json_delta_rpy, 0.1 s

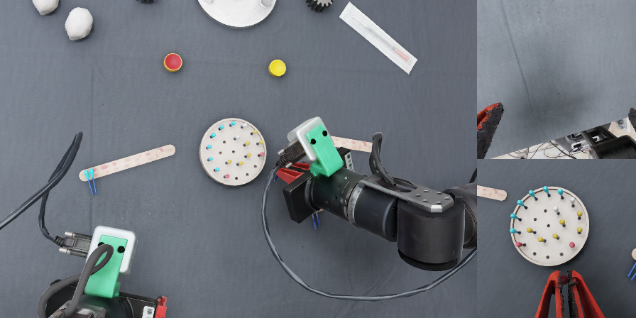R 343 -31 87, 35 38 -85, 52 -84 -17, 3. L 198 193 122, 11 -23 -97, -23 -95 20, 99. Camera 300 191 719, 9 -24 -97, -3 -97 24

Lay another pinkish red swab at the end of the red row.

{"right": {"position": {"x": 6.3, "y": -17.6, "z": -0.7}, "rotation": {"roll": -2.2, "pitch": 8.3, "yaw": -4.8}, "grip": 0.00}}
